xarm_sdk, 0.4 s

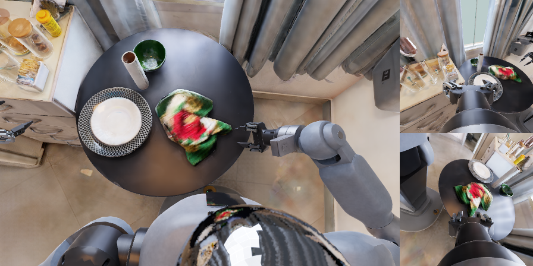R 317 -75 92, 19 58 -80, 88 26 40, 47. L 307 568 261, 72 -40 -58, -50 -87 -3, 103. Camera 116 45 905, 24 2 -97, 7 -100 0
right.set_servo_cartesian([317.4, -75.2, 92.3, 153.6, -27.4, 119.4])
right.set_gripper_position(389)
left.set_servo_cartesian([307.0, 568.4, 261.1, -177.3, -54.8, -32.3])
left.set_gripper_position(850)

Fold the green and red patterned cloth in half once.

right.set_servo_cartesian([292.9, -35.4, 76.4, 157.5, -20.8, 128.3])
right.set_gripper_position(330)
